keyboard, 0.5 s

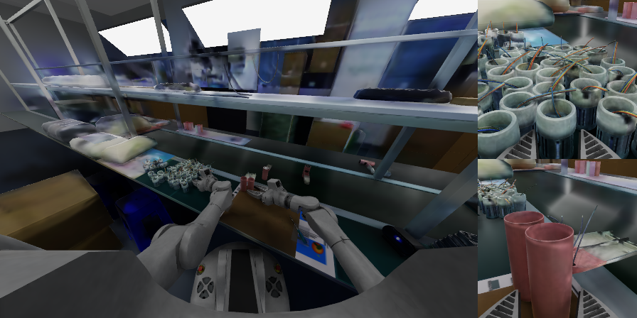R 86 556 605, -62 35 70, 75 0 66, 51. L -275 563 704, -65 34 68, 72 0 69, 37. Base. Camera 584, 1 50 87, 100 -1 0

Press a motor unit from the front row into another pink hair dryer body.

R> a5 f2 w8 L> a7 r1 w7
